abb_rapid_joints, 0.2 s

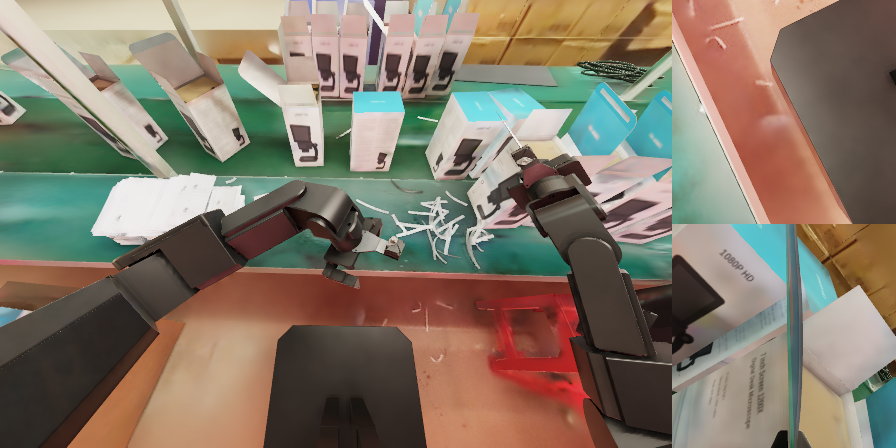R joints 1 30 -6 -111 21 13 35, 564 -381 272, 95 -24 -20, 2 -60 80, 2. L joints 36 -19 -61 100 55 -53 -79, 374 -29 164, -21 -42 -88, -90 44 0, 99. Torso joints 40. Base. Camera 218 25 600, 50 2 -86, 1 -100 -1
T_ROB_R: MoveAbsJ [1.5,29.7,-5.5,-111.0,20.6,13.0,34.8], vmax, fine, tool0;
T_ROB_R: g_MoveTo 2.1;
T_ROB_L: MoveAbsJ [36.1,-19.0,-61.0,99.6,55.0,-52.8,-79.5], vmax, fine, tool0;
T_ROB_L: g_MoveTo 99.3;
Set_torso [40.0];
Set_base [0.0,0.0,0.0];

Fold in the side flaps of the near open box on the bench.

T_ROB_R: MoveAbsJ [1.0,29.8,-5.5,-110.6,20.4,13.2,35.0], vmax, fine, tool0;
T_ROB_R: g_MoveTo 0.0;
Set_base [-0.1,0.0,0.0];
